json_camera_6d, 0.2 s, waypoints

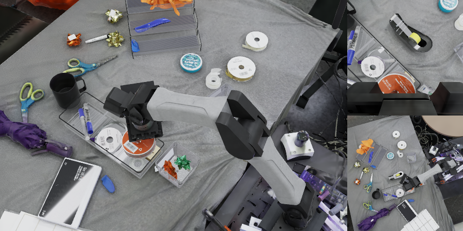R -78 70 1191, -2 15 99, 99 -15 4, 43. Camera 1151, 0 -53 -85
{"arm": {"position": [-0.078, 0.070, 1.191], "rotation": [-0.156, -0.976, 0.150, 0.988, -0.152, 0.039], "gripper": 0.043}}

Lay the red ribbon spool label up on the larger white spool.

{"arm": {"position": [-0.050, 0.019, 1.177], "rotation": [-0.117, -0.984, 0.131, 0.992, -0.111, 0.053], "gripper": 0.038}}
